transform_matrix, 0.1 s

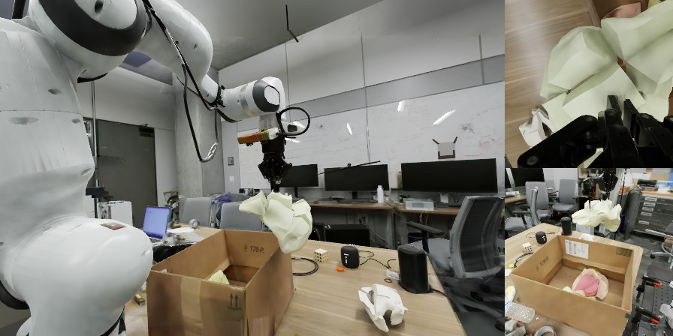R 503 -60 484, 1 2 -100, 18 98 2, 8. Camera -91 -386 538, 82 57 3, 57 -82 -6
matrix: -0.984 0.180 0.011 0.503 0.180 0.984 0.019 -0.060 -0.008 0.021 -1.000 0.484; gripper: 0.008

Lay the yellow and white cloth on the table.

matrix: -0.985 0.175 0.004 0.495 0.175 0.985 0.001 -0.103 -0.004 0.002 -1.000 0.472; gripper: 0.000
